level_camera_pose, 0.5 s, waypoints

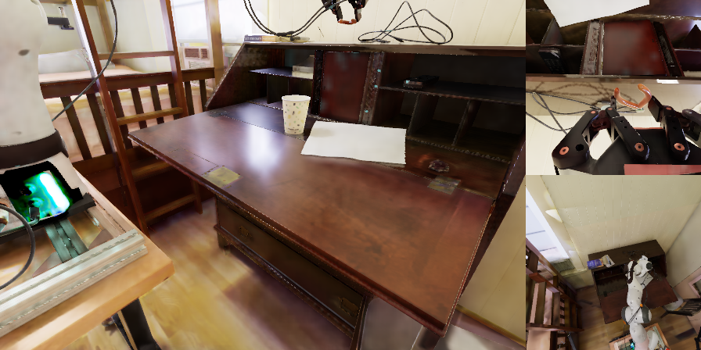R 247 -42 861, 44 76 48, -73 0 68, 53. Camera 281, 0 48 88, 100 1 0
R562490465544576548427500568053

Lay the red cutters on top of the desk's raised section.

R562491496548573548429500571013
